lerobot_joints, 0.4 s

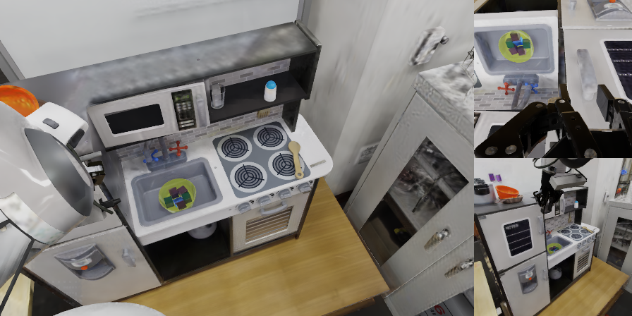R joints -6 3 21 -103 -12 125 26, 646 147 344, 38 -4 -93, 9 100 -1, 34. Camera 224 -4 867, 57 -23 -79, -38 -92 -1
{"j1.pos": -5.5, "j2.pos": 3.1, "j3.pos": 21.4, "j4.pos": -103.3, "j5.pos": -12.0, "j6.pos": 125.1, "j7.pos": 25.8, "grip.pos": 38}

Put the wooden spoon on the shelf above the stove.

{"j1.pos": -11.2, "j2.pos": -2.2, "j3.pos": 16.1, "j4.pos": -114.9, "j5.pos": -5.9, "j6.pos": 133.7, "j7.pos": 13.8, "grip.pos": 38}
